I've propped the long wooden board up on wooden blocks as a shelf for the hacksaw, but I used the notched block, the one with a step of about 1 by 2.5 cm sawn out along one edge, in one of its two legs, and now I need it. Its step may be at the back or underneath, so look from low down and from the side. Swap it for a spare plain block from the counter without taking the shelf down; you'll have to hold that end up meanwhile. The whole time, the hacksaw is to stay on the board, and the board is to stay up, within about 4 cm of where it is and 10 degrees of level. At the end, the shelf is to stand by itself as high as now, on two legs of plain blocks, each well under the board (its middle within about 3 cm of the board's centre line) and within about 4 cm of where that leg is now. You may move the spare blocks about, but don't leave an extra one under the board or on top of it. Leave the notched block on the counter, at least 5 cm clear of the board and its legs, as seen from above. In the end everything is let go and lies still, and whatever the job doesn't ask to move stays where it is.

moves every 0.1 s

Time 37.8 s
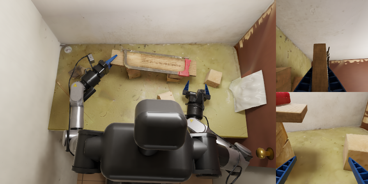C573 R598801355523520595597501476100e614750245 L473772386567504574507400499021e427764270

R581528480498520499500e489507480
R552519483498513499500e493504487
R521509492499505499500e497502495
R504502498
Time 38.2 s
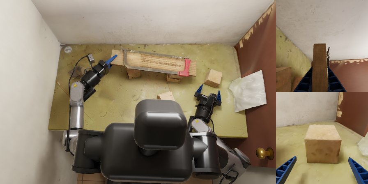C573 R616807350538521590592500461100e612752240 L473772386567504574507400499021e427764270

hold
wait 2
R501502505
R503502509
R505501513
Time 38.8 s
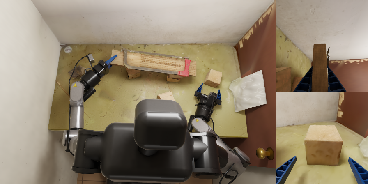C573 R616807351537520590592499462100e611752241 L473772386567504574507400499021e427764270

R505502513500499501500
R505501512
R506501510
R505501510
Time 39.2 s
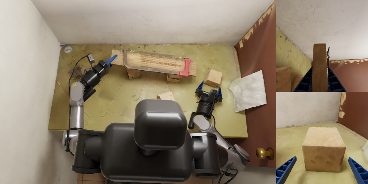C573 R618808356536521591593500463100e612752244 L473772386567504574507400499021e427764270

R504501509
R503501508
R503501505
R503502505
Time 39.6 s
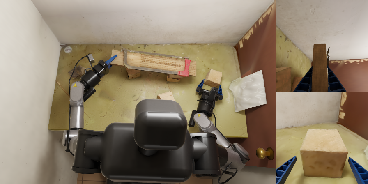C573 R619808359536520591593500463100e612752247 L473772386567504574507400499021e427764270

R503502505
R502501506499499501500
R502501505
R504500505
